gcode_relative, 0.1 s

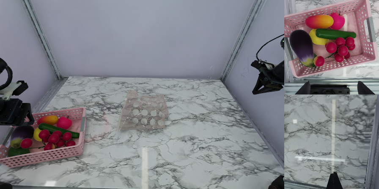R 334 -443 238, 23 20 -95, 0 -98 -20, 0. L 187 377 222, 32 1 -95, 1 -100 0, 69. Camera -89 2 574, 76 -1 -65, 0 -100 2

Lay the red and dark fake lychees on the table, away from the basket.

T2 G91 G1 X2.6 Y1.1 Z-4.1 A0.6 B1.2 C-3.4 S51.4
